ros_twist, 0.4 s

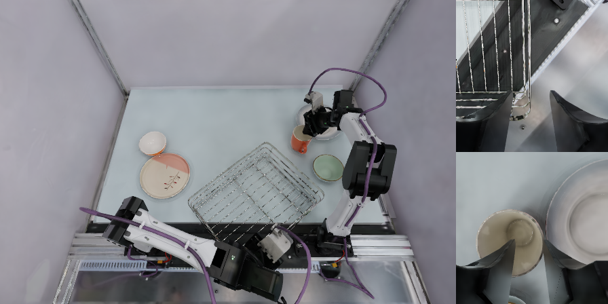R 444 -292 114, 51 48 -71, 66 -75 -3, 35. L -66 -58 168, 40 -47 -79, -77 -64 -1, 46. Camera -176 11 955, 52 2 -86, 1 -100 -2

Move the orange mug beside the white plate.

right_twist: {linear: {x: -0.002, y: -0.001, z: 0.034}, angular: {x: 0.00, y: 0.00, z: 0.00}}
right_gripper: {position: 0.035}
left_twist: {linear: {x: 0.000, y: 0.000, z: 0.000}, angular: {x: 0.00, y: 0.00, z: 0.00}}
left_gripper: {position: 0.046}
